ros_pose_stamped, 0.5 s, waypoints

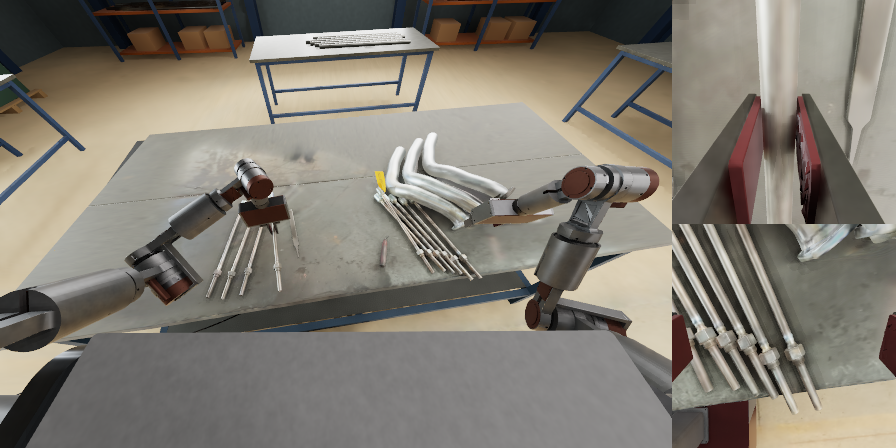R 470 -455 203, 37 -1 -93, 0 -100 1, 84. L 532 255 85, 1 0 -100, 24 -97 0, 13. Base. Head 0 54. Camera 60 5 766, 59 1 -81, 0 -100 -2
right_pose: {position: {x: 0.4696, y: -0.4555, z: 0.2034}, orientation: {x: 0.982, y: 0.002, z: 0.189, w: 0.004}}
right_gripper: {position: 0.0840}
left_pose: {position: {x: 0.5317, y: 0.2554, z: 0.0846}, orientation: {x: 0.993, y: 0.121, z: 0.003, w: 0.001}}
left_gripper: {position: 0.0133}
base: {forward: 0.0000, left: 0.0000, turn_left: 0.000}
head: {pan: 0.000, tilt: 0.948}

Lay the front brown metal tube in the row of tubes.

right_pose: {position: {x: 0.4697, y: -0.4553, z: 0.2034}, orientation: {x: 0.982, y: 0.002, z: 0.190, w: 0.004}}
left_pose: {position: {x: 0.5456, y: 0.2873, z: 0.0391}, orientation: {x: 1.000, y: -0.020, z: 0.004, w: -0.001}}
left_gripper: {position: 0.0000}
base: {forward: 0.0000, left: -0.0001, turn_left: 0.000}
head: {pan: 0.000, tilt: 0.945}
